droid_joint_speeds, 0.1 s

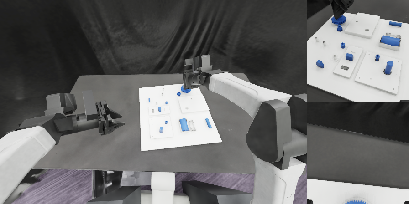R joints 8 133 107 -19 0 0, 581 -166 43, 69 10 -71, 14 -99 -1, 30. L joints 11 89 61 -35 61 61, 344 182 130, 37 -82 -43, -91 -41 0, 35. Camera 157 37 547, 54 1 -84, -4 -100 -4

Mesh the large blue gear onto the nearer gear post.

[0.20, -0.12, -0.08, 0.06, -0.02, 0.00, 1.00, 0.00, 0.00, 0.00, 0.00, 0.00, 0.00, 0.53]
